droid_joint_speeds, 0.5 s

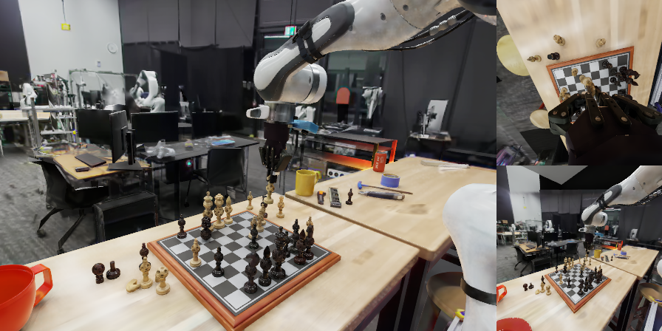R joints 53 0 -64 -119 3 120 -90, 540 -91 190, 1 4 -100, -98 21 0, 11. Camera 28 472 418, 72 -65 -25, -66 -75 5

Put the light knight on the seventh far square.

[-0.35, 0.36, 0.31, 0.36, 0.27, -0.14, -0.26, 1.00]
